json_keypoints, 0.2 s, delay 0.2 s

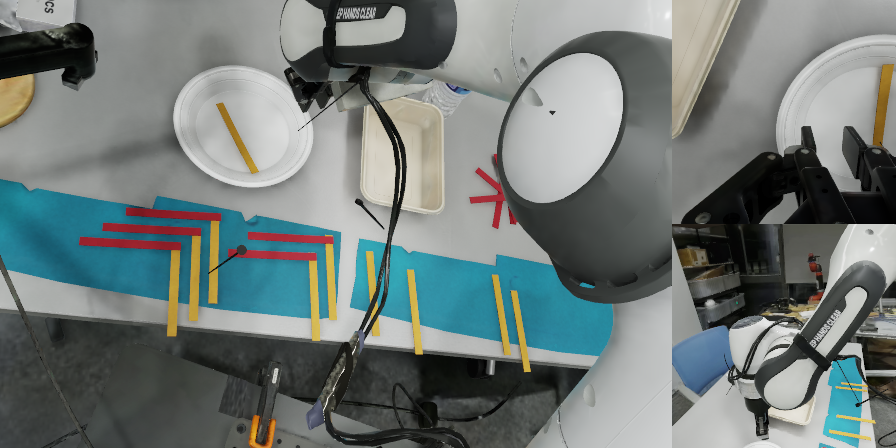R 608 192 133, 0 2 -100, -67 74 1, 27. Camera 53 246 865, 45 -17 -88, 27 -91 31
{"arm": {"points": [607.6, 189.8, 252.6, 623.4, 174.4, 132.3, 591.7, 209.4, 132.9]}}

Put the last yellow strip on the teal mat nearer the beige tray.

{"arm": {"points": [598.0, 283.1, 253.4, 614.0, 266.2, 133.4, 581.4, 299.7, 133.4]}}
